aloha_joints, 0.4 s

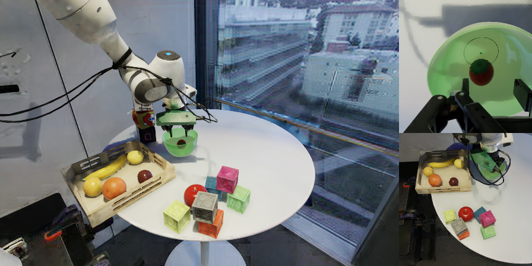R joints 4 26 5 -119 25 158 -59, 638 116 94, 22 21 -95, -73 68 -1, 58. Camera 182 -487 510, 60 63 -48, 72 -69 -1
[0.078, 0.447, 0.087, -2.074, 0.433, 2.755, -1.032, 0.66]

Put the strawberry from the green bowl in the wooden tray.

[0.047, 0.512, 0.128, -2.041, 0.482, 2.805, -1.058, 0.66]
